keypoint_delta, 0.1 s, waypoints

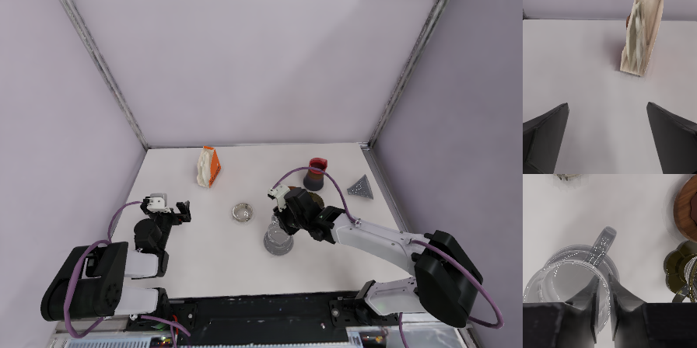R 68 715 378, -45 73 51, 75 0 66, 9. L -321 695 454, 1 4 100, 100 -3 -1, 86. Camera 808, -1 76 65, 100 1 0

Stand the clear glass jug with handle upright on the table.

R493509504500486520486487507 L500500500
